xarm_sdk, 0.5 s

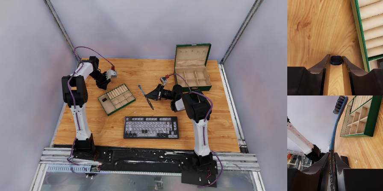R 360 17 98, 13 99 4, 32 -1 -95, 8. L 437 324 29, 11 -41 -90, -92 -39 6, 19. Camera -146 -47 954, 50 9 -86, 13 -99 -3
right.set_servo_cartesian([360.0, 16.7, 97.5, -87.7, -18.7, -8.4])
right.set_gripper_position(84)
left.set_servo_cartesian([436.8, 324.3, 28.6, 176.0, -25.1, -65.0])
left.set_gripper_position(188)

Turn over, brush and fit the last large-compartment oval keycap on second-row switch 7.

right.set_servo_cartesian([360.0, 16.7, 97.4, -87.8, -18.7, -8.5])
right.set_gripper_position(0)
left.set_servo_cartesian([446.9, 326.2, 42.1, 177.4, -51.9, -65.7])
left.set_gripper_position(0)
